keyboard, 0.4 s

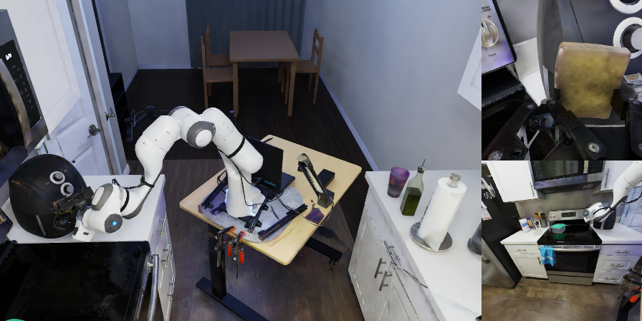R -713 986 1091, -80 30 52, 56 7 82, 60. Camera 1160, 0 56 83, 100 0 0

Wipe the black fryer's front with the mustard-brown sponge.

> d16 r38 w48 i1 q6 l4 x40
